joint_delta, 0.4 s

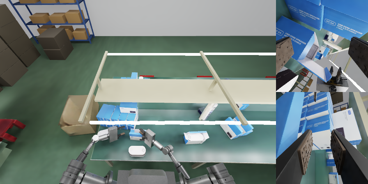R joints 96 -111 -107 -96 38 24 -109, 428 29 227, 68 69 -24, 38 -4 93, 25. L joints 87 92 -80 -92 -88 39 -38, 465 211 150, 46 -84 -29, 47 -4 88, 78. Camera -63 32 1364, 66 2 -75, 2 -100 -1

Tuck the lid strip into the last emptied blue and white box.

R513527478532528463499499 L500500500500500500500501
